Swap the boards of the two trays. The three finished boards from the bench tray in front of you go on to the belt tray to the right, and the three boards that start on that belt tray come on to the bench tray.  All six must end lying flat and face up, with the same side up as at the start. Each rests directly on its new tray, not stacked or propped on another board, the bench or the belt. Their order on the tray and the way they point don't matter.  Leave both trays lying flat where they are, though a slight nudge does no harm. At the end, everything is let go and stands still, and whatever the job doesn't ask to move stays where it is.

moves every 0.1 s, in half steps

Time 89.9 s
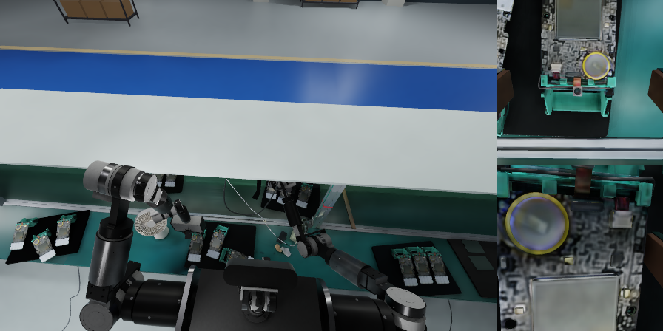C551 R565790434540582542588479457072e570750329 L432771352502600497400502508074e431616326

R500500500500500500506e518502510
Re519502509
hold
hold
hold
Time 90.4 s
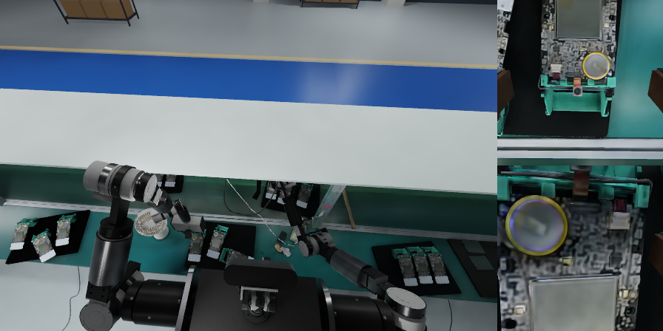C551 R565790434540582542588479457076e571750330 L432771352502600497400502508074e431616326

R486474488e500496503
R465428464e489488501
R460422460e487488499
R480462483e494494500
R496492499
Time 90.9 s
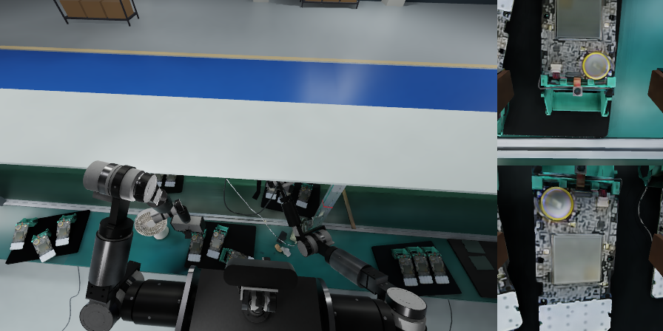C551 R559778428540582542588479457076e569748330 L432771352502600497400502508074e430616327

hold
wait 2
L513508498501506496500e479502518
L548526494501520487500e440514554
L590536494503530479500e408532584
L614526504509532471500e392548594
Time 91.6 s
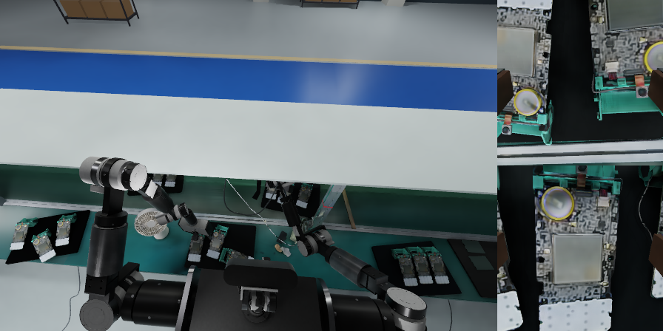C551 R559778428540582542588479458076e569748330 L446776352513599500404513526074e418620337

L607508517512524471500e398550581
L571498516508512478500e431538551
L526498507504504490500e470518522
L504500501
hold
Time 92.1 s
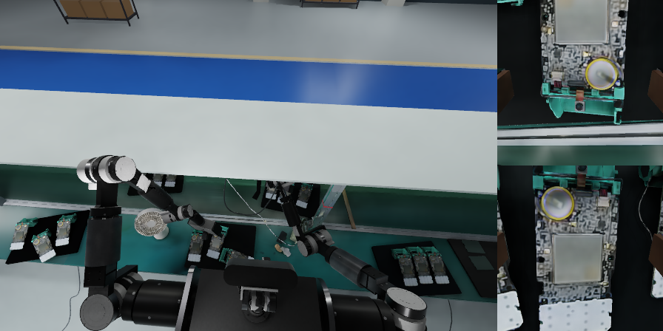C551 R559778428540582542588479457076e570748330 L459777355526597504409523534074e404629349

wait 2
L507518501e505518515
L517558504e506562551
L521584500e505594571
L514570493e502578555
L504530493e502534523
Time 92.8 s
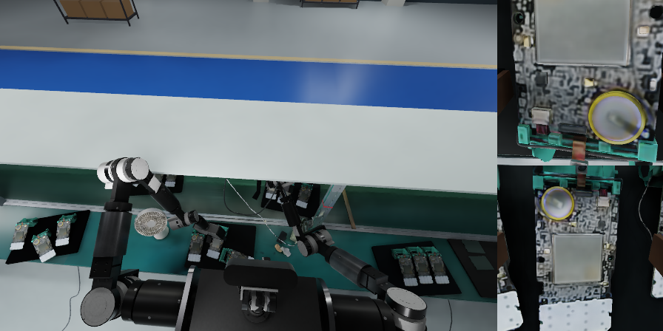C551 R559778428540582542588479457076e570748330 L462791355526597504409523534074e405642359

L500506497
hold
hold
hold
L500500500500502500460
L500500500500502500460
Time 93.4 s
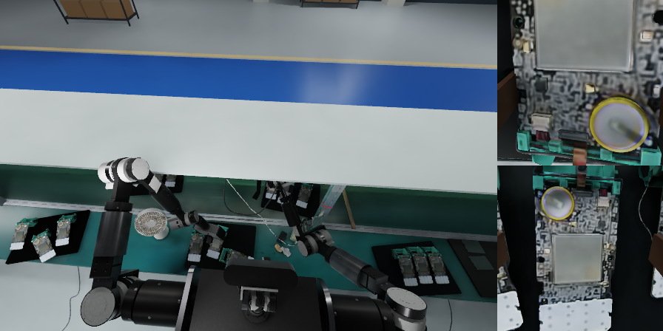C551 R559778428540582542588479457076e570748330 L462791355526597503409523535064e405643360

L500500500500500500460
L500500500500500500460e508496497
L500500500500500500460e508496497
hold
hold
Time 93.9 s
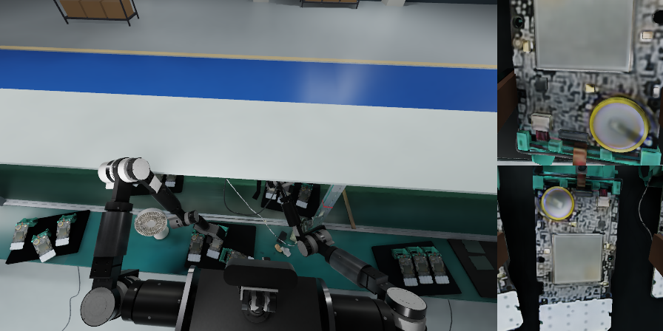C551 R559778428540582542588479457076e570748330 L462791355526597503409523535064e406642359

hold
hold
L502490504503500503490e519482487
L504464517509498508490e547448459
L505434531518494513490e575412420
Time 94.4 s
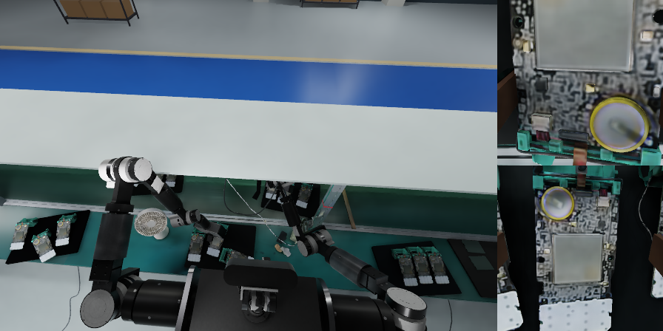C551 R559778428540582542588479457076e570748330 L463786357522597509408518534064e413635351

L500414540528488517490e598394381
L489402546534484519490e609396351
L481400547537482519490e606414335
L476408543537482516490e596442342
L475424534529484512490e573468370
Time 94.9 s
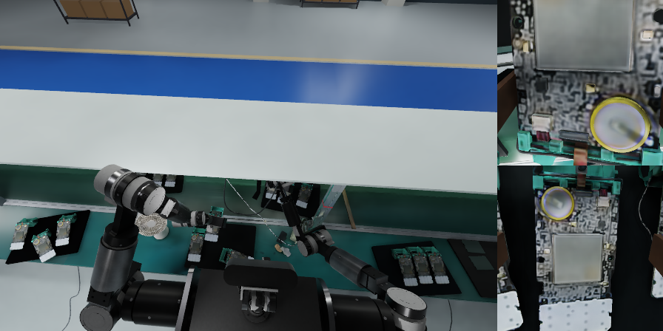C551 R559778428540582542588479457076e570748330 L458761369502592540402494519064e439613315

L483452522518490507490e544486419
L493482508507496504490e515496471
L499498502
hold
hold
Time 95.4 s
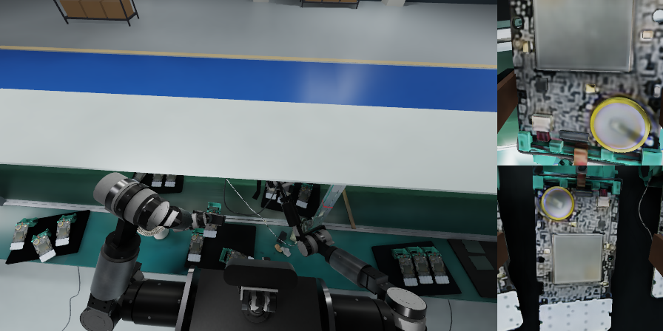C551 R559778428540582542588479457075e570748330 L457757370498589545402490515064e444612308

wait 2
L507504501500496497490e494502513
L527518502499486489490e495512533
L552538501497470476490e505526552
L571556495494456471490e512542569
L580568485491446468490e517556581
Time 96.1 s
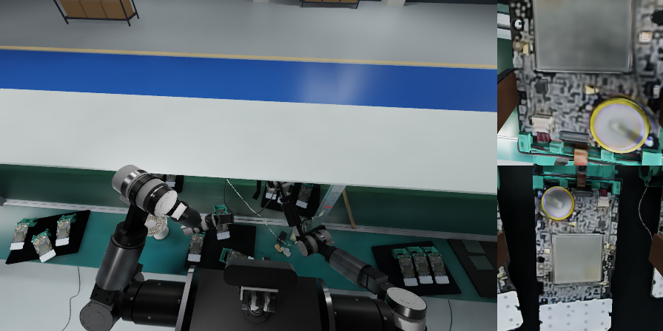C551 R559778428540582542588479457075e570748330 L470766371503590543401510486064e445619320

L583576472488436465490e516566585
L578580459484430467490e516574585
L567578447480430472490e515578577
L555572440480434477490e513578567
L543560439482442484490e511570555
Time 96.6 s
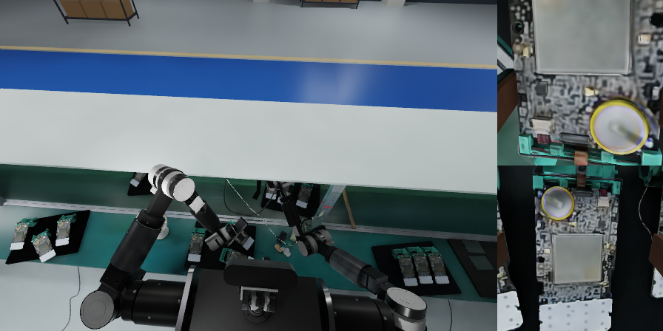C551 R559778428540582542588479457075e570748330 L488786359503595531437526427064e449638340

L528544447484456491490e508554539
L516526466490474496490e504532522
L506510487496490499490e502512507
hold
hold
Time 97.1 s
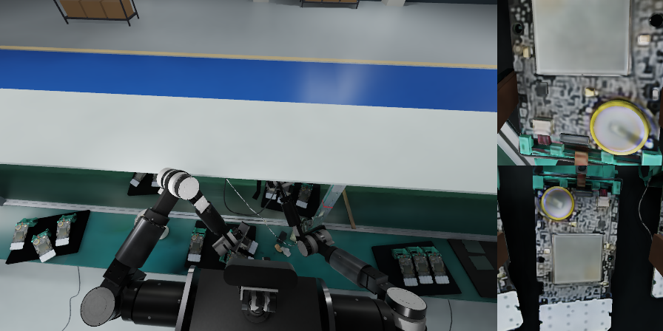C551 R559778428540582542588479457075e570748330 L491791353501597525451522416064e450645344

hold
hold
L500500500500500500514
L500500500500500500511
L500500500500500500506
hold
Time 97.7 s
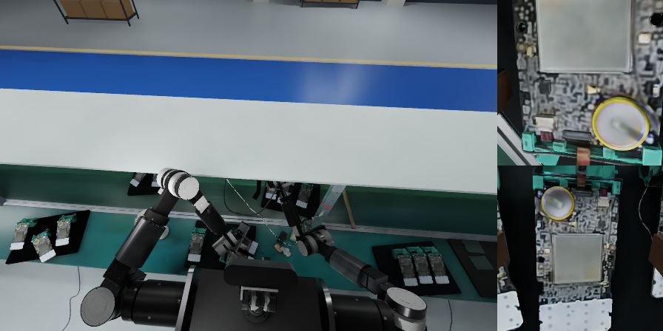C551 R559778428540582542588479457075e570748330 L491791353501597525451522416075e449643344

hold
hold
L499462492e486470488
L495394466e460414460
L493386459e456408453
L499446483e479456476
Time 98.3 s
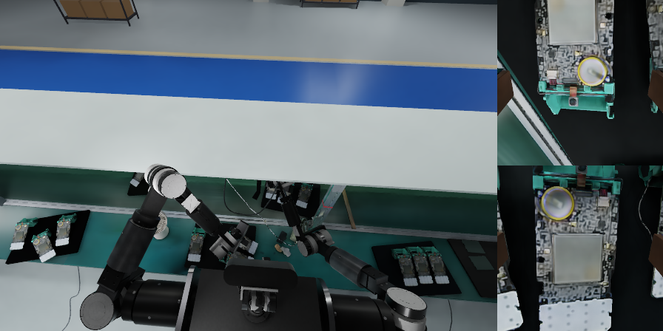C551 R559778428540582542588479457075e570748330 L490774347500597525451522415075e443632338

L501490498
hold
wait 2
L486510458484486497500e484502512
L461520381455458490500e456510538
L460512375454454492500e449512543
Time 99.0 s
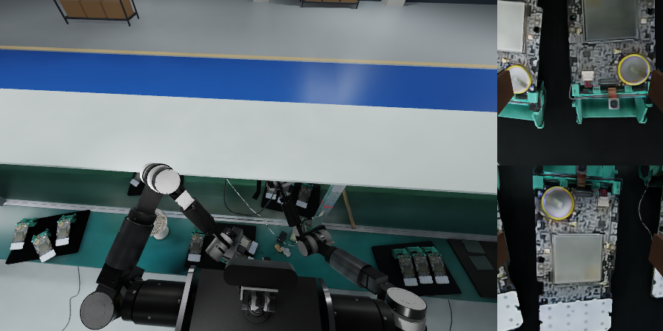C551 R559778428540582542588479457075e570748330 L484775331502600505470506405074e438632341

L484502446479480497500e476506521
L498500490
hold
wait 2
L502532507e524518503
L507590514e562554509
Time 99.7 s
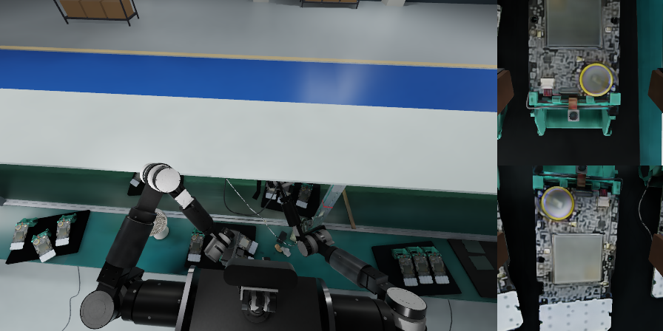C551 R559778428540582542588479457075e570748330 L484782328503600500475501403074e438634344

L503596508502502501500e566562510
L497544500e529530504
L498508499
hold
hold
hold
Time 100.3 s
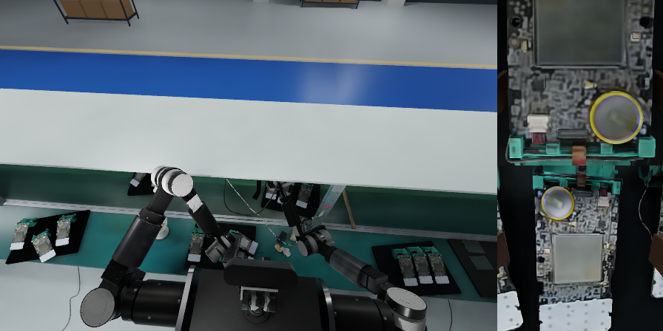C551 R559778428540582542588479457075e570748330 L484790328502600500474501403074e445641345

L500500500500500500460
L500500500500500500460
L500500500500500500460
L500500500500500500460
L500500500500500500460
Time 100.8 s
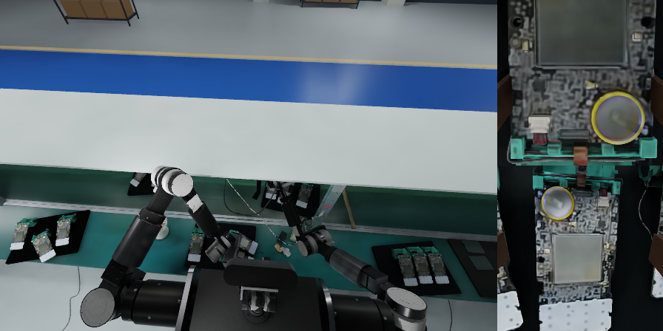C551 R559778428540582542588479457075e570748330 L484790329502600500474501403065e444640345

hold
L495480506501508498490e482482500
L483434520507524492490e445440487
L479400524512534489490e420410470
L483418517509528492490e436430470
L493466508504510495490e472470486
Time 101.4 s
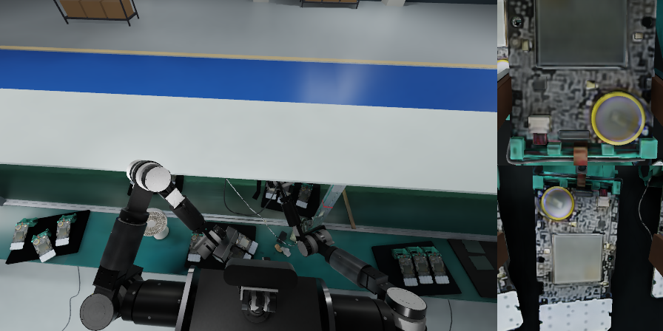C551 R559778428540582542588479457075e570748330 L480774332509599505454509411065e432627340

L500494503
hold
hold
hold
L498500509503506500490e500498497
L491504532510526501490e502492491
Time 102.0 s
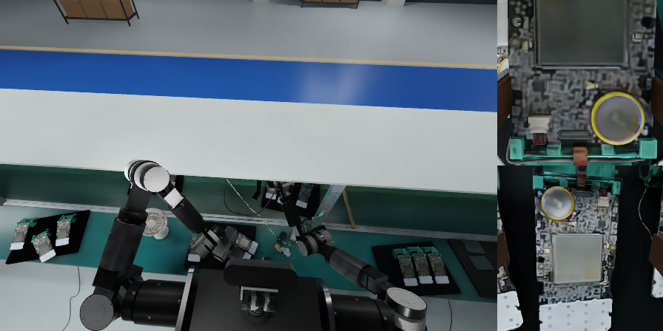C551 R559778428540582542588479457075e570748330 L480774334510599507449511415065e432626339

L481506555516548503490e506488481
L471504570522564506490e507482474
L456502575523574510490e508480470
L440500569518578516490e508478467
L430496561514576520490e508480467
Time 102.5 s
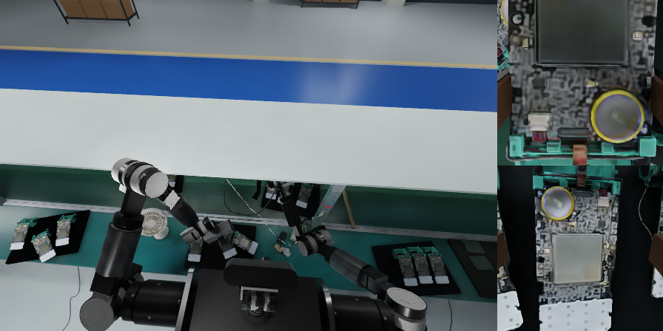C551 R559778428540582542588479457075e570748330 L468775352509598518406515469065e434622332

L431494549511568520490e507484471
L440494535508550518490e506488478
L462496520505528512490e503494487
L486498507502510504490e501498496
hold
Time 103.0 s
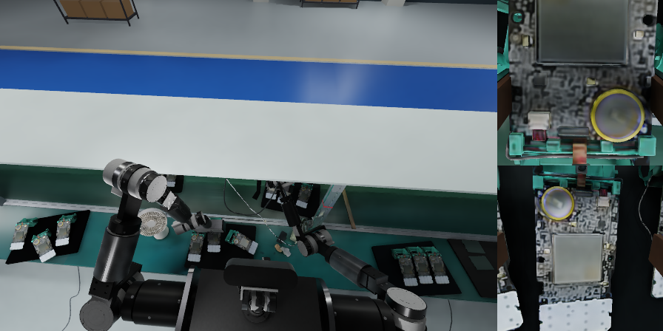C551 R559778428540582542588479457075e570748330 L458774358505598521400505502065e435619328

hold
hold
hold
L496522486492508503490e516514509
L488570453474526509490e553548525
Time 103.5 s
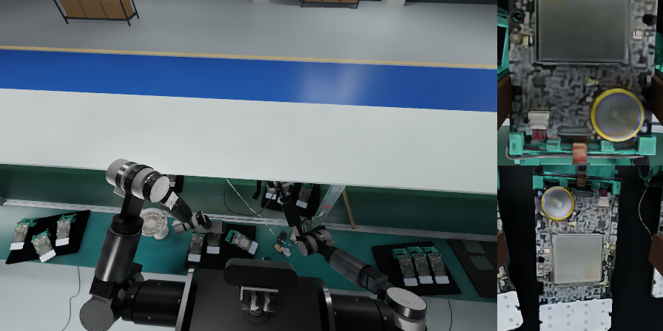C551 R559778428540582542588479457075e570748330 L457778355504599514400503508065e437621329

L484596430464538511490e575574533
L489572443472528508490e561560521
L493528478489510504490e525526508
L497506497
hold
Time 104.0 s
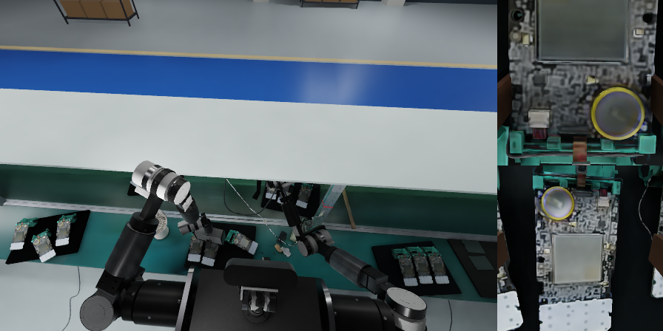C551 R559778428540582542588479457075e570748330 L455790346501600498403501523065e448632333

hold
hold
L500500500500500500514
L500498500500500500509
L500500500500500500505
L500500500
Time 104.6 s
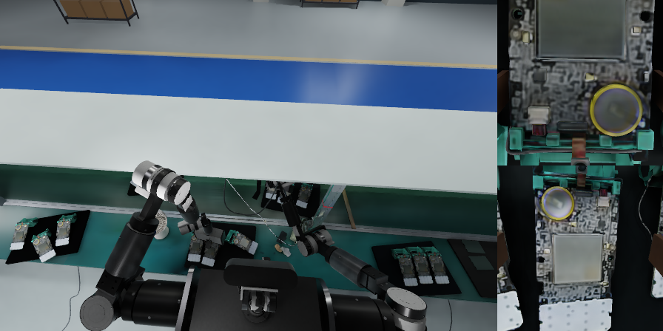C551 R559778428540582542588479457075e570748330 L455790346500600498403501523075e448631332

hold
hold
L500486503e505490486
L501454508501502498500e507464453
L497420513e506442420
L488404511e503436402
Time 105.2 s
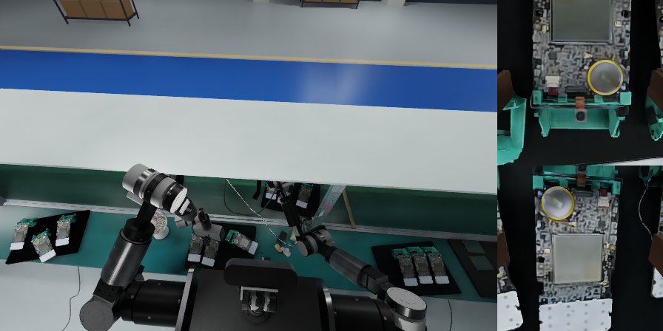C551 R559778428540582542588479457075e570748330 L455778347501600497403502524075e449624322

L482412505e504448408
L485442502502498504500e503468436
L493476502e501488474
L499496502
hold
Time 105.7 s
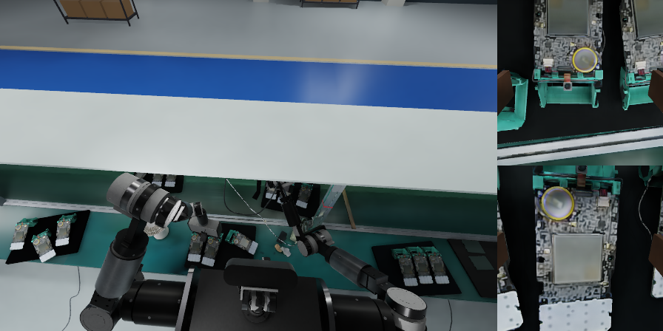C551 R559778428540582542588479457075e570748330 L452768347499600498403500523075e449617310

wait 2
R511500502497500503500e500500500
R544498507492502506500e499496504
R583498509485504511500e499492507
R608506501481506515500e499490510
R616516492480506517500e499492510
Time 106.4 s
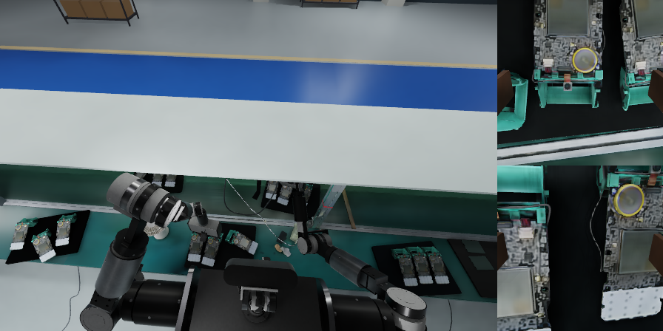C551 R579778429532590530589482457075e569747331 L452768347499600498403500523075e449617310

R600522486483504514500e502492510
R563518486489504509500e502496507
R524508494e500498503
hold
hold
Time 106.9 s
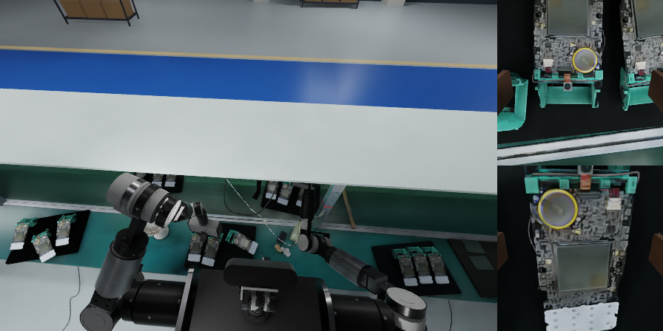C551 R590781427528593523589484457075e570746333 L452768347499600498403500523075e449617310

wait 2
R508520507e500504497
R522558517e502510494
R525564514e502512494
R511532502e501506496
R501506498
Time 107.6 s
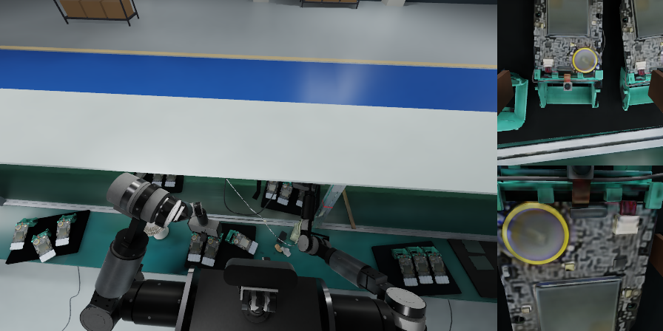C551 R594791429528593523589484457075e570747332 L452768347499600498403500523075e449617310

hold
hold
hold
R500500500500498500460
R500500500500498500460
R500502500500500500460e521512503
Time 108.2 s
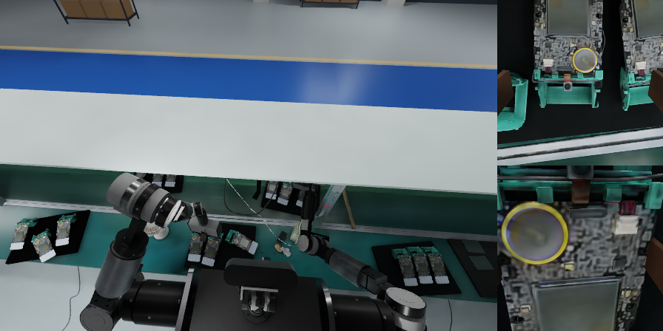C551 R594791429527593524589485457065e570748332 L452768347499600498403500523075e449617310

R500500500500500500460e521512503
R504500501501500498460
hold
hold
hold
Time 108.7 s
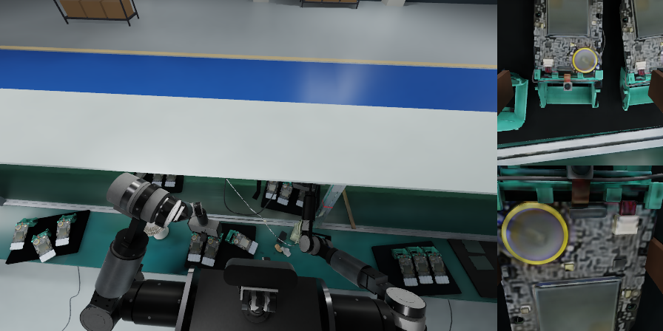C551 R594791430528593524589484457065e572749332 L452768347499600498403500523075e449617310

hold
hold
hold
hold
R496492502501498498490e503500500
R485466502505490497490e504508495
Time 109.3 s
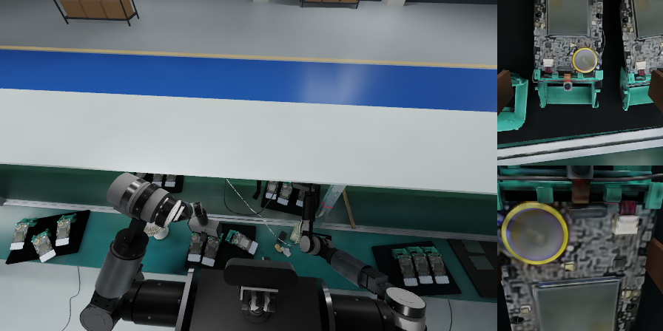C551 R593789430528593526590484459065e573750332 L452768347499600498403500523074e449617310

R468436504512482495490e508516491
R446414498518474492490e512524486
R421402484519462490490e513528482
R398400464520454489490e517532480
R380406440522448487490e521536476
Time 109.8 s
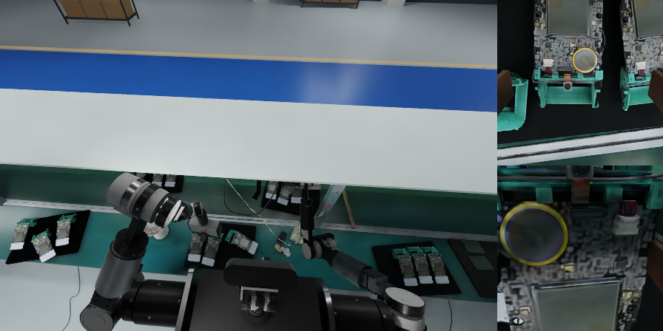C551 R571764424522584550598481489065e577757328 L452768347499600498403500523074e449617310

R371422417520442486490e523536477
R374444398516440485490e523534477
R387464389513442485490e521530479
R409478391511450488490e520526483
R436490412506462490490e516518488
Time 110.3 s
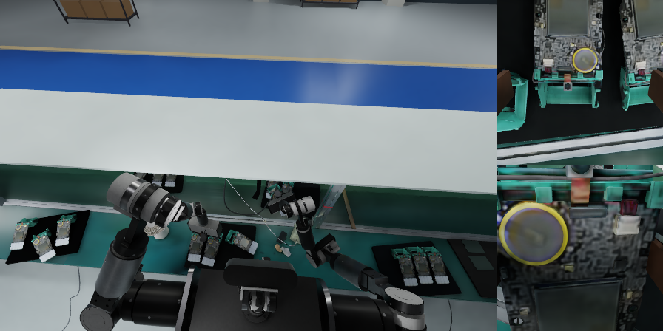C551 R541752396501575566588468535065e582765322 L452768347499600498403500523074e449617310

R465498449504478493490e509510492
R487500481503492497490e504504498
hold
hold
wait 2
R501490496497496500490e504490511
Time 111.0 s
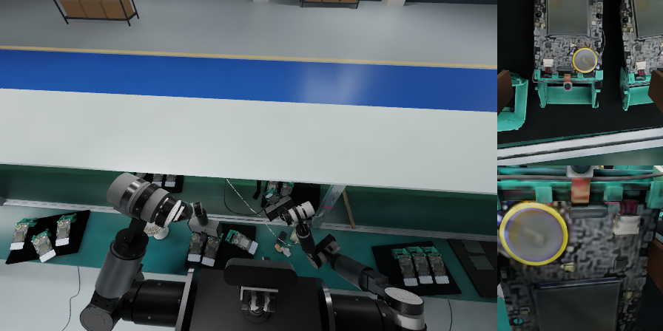C551 R538752391498574567585466541065e584764323 L452768347499600498403500523074e449617310

R506466481491486498490e514468539
R515438465490476494490e523442565
R525418453489470491490e528422577
R533414444491468486490e528414577
R536424449495472485490e523420562
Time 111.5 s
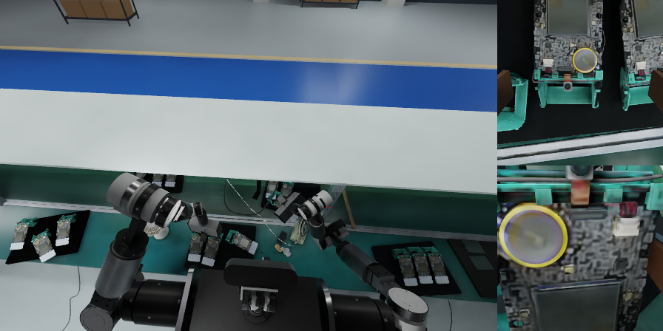C551 R544734378489582556568465564065e589749338 L452768347499600498403500523074e449617310

R526452470498482490490e515448537
R509482492500494497490e505480512
R501496498
hold
hold
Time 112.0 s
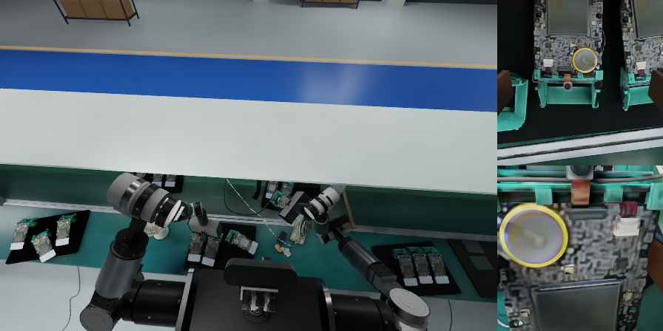C551 R547730375489583555564463568065e590743342 L452768347499600498403500523074e449617310

hold
R485504487500490497490e496498499
R447514448497468492490e486498495
R414528404493446486490e473496492
R408536372492432482490e467496490
R425538361490430481490e467494490
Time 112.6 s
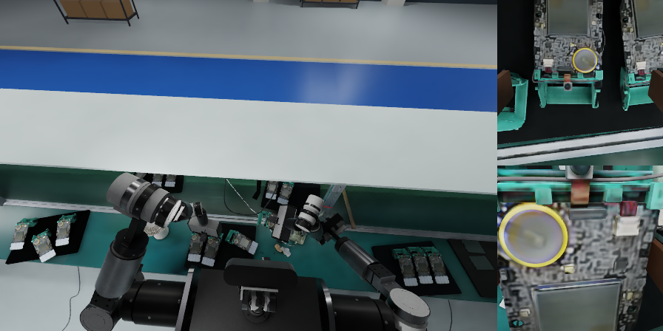C551 R529737351476588542522463590065e585743341 L452768347499600498403500523074e449617310

R452534379492440482490e471496491
R476522424495464488490e481496494
R492508472498488496490e493498499
R498502496
hold
